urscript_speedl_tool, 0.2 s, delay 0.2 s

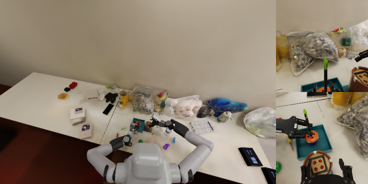R 160 1143 521, -66 64 38, 50 0 87, 70. L 16 1165 533, 41 25 87, 90 1 -43, 34. Camera 1269, 2 76 65, 100 -2 0

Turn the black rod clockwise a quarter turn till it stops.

speedl(in_tool([0.000, 0.000, 0.000, 0.00, 0.00, 0.00]), a=5) # right
rq_move(0) # right
speedl(in_tool([0.033, 0.001, -0.004, 0.61, 0.00, -0.16]), a=5) # left
rq_move(131) # left
